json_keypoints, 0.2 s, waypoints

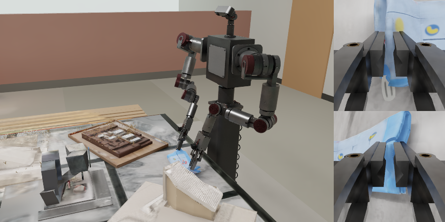R 283 35 73, 53 44 -72, -5 -84 -55, 8. L 297 270 73, 34 -1 -94, -5 -100 0, 9. Camera 934 1616 943, -32 -88 -34, -94 34 0
{"right": {"points": [219.8, -18.0, 159.4, 283.9, 47.2, 80.4, 282.5, 23.4, 64.8]}, "left": {"points": [255.9, 271.1, 185.6, 296.6, 255.3, 72.9, 298.0, 283.8, 73.0]}}

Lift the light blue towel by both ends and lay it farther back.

{"right": {"points": [225.4, -11.7, 180.8, 289.4, 50.8, 100.1, 288.5, 34.2, 89.0]}, "left": {"points": [261.2, 265.7, 206.9, 302.7, 253.3, 94.5, 303.7, 273.3, 94.5]}}
